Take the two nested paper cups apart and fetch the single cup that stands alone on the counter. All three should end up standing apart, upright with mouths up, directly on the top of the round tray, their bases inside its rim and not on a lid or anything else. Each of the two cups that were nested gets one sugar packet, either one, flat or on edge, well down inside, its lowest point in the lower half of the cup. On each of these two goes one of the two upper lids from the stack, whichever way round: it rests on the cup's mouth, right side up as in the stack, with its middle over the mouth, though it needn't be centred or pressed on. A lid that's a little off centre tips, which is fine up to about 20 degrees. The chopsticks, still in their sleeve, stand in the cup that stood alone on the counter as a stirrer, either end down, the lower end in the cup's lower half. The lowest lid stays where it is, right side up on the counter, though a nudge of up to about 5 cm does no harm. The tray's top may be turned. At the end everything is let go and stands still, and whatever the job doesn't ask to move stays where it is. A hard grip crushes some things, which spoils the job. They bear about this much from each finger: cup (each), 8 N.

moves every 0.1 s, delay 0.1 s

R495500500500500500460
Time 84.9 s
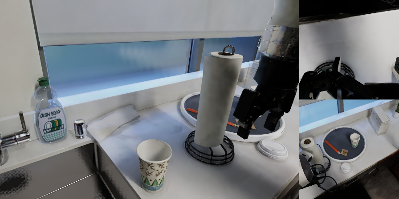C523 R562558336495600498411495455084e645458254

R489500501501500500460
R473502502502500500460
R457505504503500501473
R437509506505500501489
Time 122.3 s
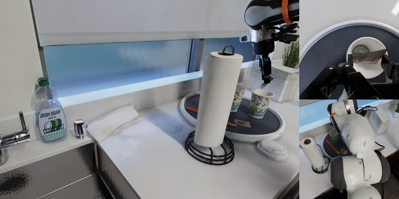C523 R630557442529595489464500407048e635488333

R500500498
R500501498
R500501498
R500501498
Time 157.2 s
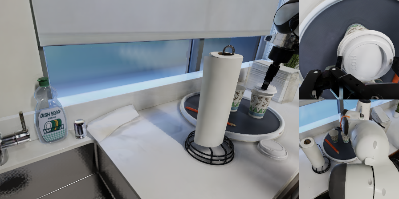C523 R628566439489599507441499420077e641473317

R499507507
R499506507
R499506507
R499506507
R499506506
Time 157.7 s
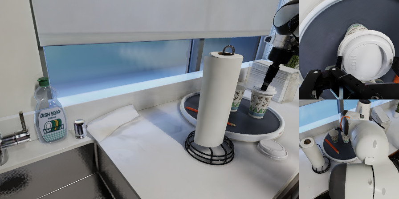C523 R627566439488599508440499420077e641473317

R499505504
R499503503
hold
hold
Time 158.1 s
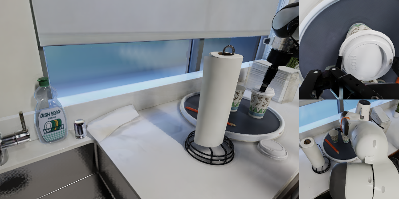C523 R627568440488599508440500420077e641474318

R500498501
R500498501
R500498501
R500498501
R500498501
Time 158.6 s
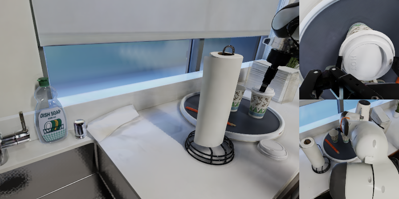C523 R627568440488599508441500419077e641474318

hold
hold
hold
hold
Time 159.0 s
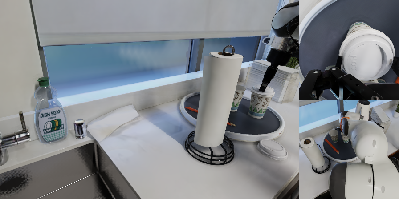C523 R627567441488599509441500419077e641474318

hold
R501500499499500500514
R501500499499500500507
R500500499499500500507
hold
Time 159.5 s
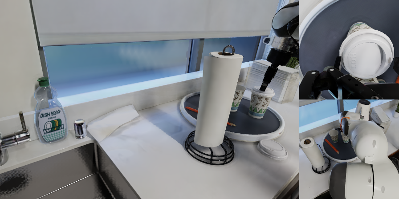C523 R627567440489599508441500419084e641474318

hold
hold
hold
hold
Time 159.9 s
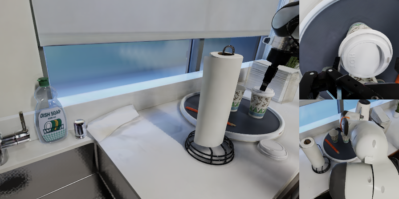C523 R627567440489599508441500419084e641474318

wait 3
R500495500
R500488500
R499484495
R497482489
R493483470
R488483451500502500500
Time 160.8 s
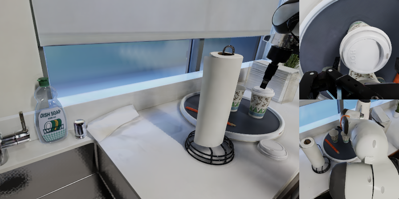C523 R626564439489599507442499419084e641472315

R484489428
R481495410501504500500
R480509403501506501500
R480523401502507501500
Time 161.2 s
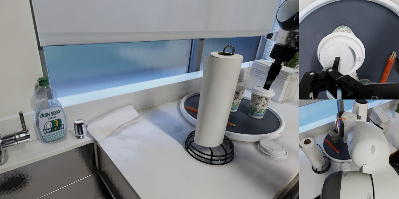C523 R621563421490599506442499419084e639465303

R482541405502508502500
R485554410502508502500
R488560418502507502500
R490561425502507501500
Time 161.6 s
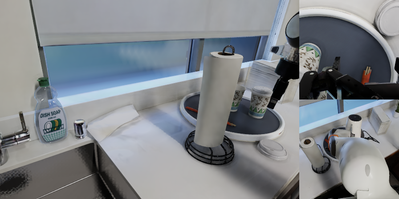C523 R616577402490599506439499421084e638460292

R492551437502507501500
R493541445503506501500
R496526458503505501500
R498515467503505501500
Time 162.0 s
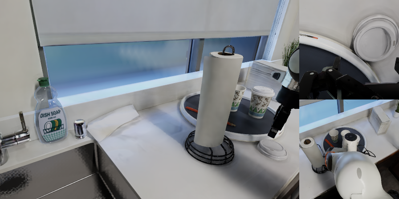C523 R613593388490599506438499422084e637460290

R499504477503505501500
R500498483503505501500
R500495485502505501500
R500495485502504501500
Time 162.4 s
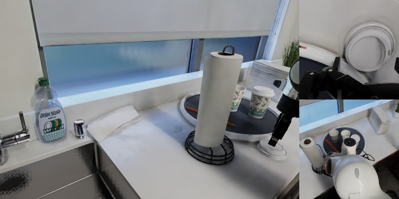C523 R613595386490599507437499422084e637460289

R500495485502504501500
R500495485502504501500
R501496486502503501500
R502497488
